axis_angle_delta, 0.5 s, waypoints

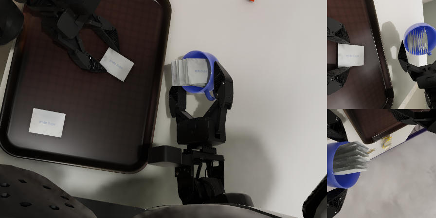R 373 -17 109, 97 22 -9, 18 -46 87, 85. L 357 151 19, -22 -77 -59, -97 26 1, 48. Camera 88 233 875, 22 -24 -94, 23 -93 29

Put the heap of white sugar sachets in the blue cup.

right position: 0.0 0.0 0.0; rotation: 0.03 -1.00 0.02 0.1; gripper: 7.0
left position: 0.1 0.1 3.2; rotation: -0.33 -0.94 0.00 0.4; gripper: 3.6
